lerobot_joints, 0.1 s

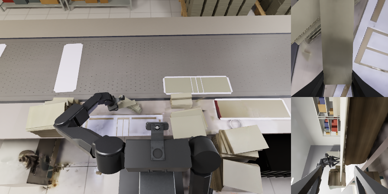R joints 37 2 -27 -97 -109 25 60, 187 -266 79, 86 51 1, 0 1 -100, 50. L joints 53 -51 -73 81 55 -40 -55, 429 271 87, 8 -24 -97, -95 -32 0, 37. Camera -159 43 1249, 50 0 -86, 0 -100 -1
{"right_j1.pos": 36.6, "right_j2.pos": 1.7, "right_j3.pos": -26.7, "right_j4.pos": -96.8, "right_j5.pos": -109.3, "right_j6.pos": 24.8, "right_j7.pos": 59.7, "right_grip.pos": 50, "left_j1.pos": 52.7, "left_j2.pos": -51.2, "left_j3.pos": -72.6, "left_j4.pos": 81.0, "left_j5.pos": 55.3, "left_j6.pos": -40.3, "left_j7.pos": -54.6, "left_grip.pos": 37}

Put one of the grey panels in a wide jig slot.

{"right_j1.pos": 34.1, "right_j2.pos": 2.0, "right_j3.pos": -26.0, "right_j4.pos": -96.6, "right_j5.pos": -107.3, "right_j6.pos": 22.7, "right_j7.pos": 58.1, "right_grip.pos": 50, "left_j1.pos": 47.2, "left_j2.pos": -55.5, "left_j3.pos": -71.3, "left_j4.pos": 92.6, "left_j5.pos": 57.8, "left_j6.pos": -25.8, "left_j7.pos": -57.0, "left_grip.pos": 26}
